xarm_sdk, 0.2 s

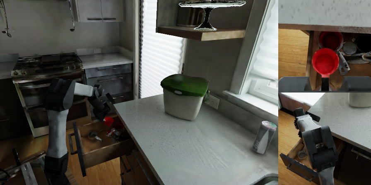R 345 230 -26, 44 3 -90, -20 -97 -13, 14. Camera -56 -581 603, 61 66 -44, 74 -67 1
arm.set_servo_cartesian([345.4, 230.0, -25.6, -171.7, -24.6, -15.2])
arm.set_gripper_position(161)

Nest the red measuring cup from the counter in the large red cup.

arm.set_servo_cartesian([346.7, 229.0, -27.3, -172.1, -25.0, -15.1])
arm.set_gripper_position(0)
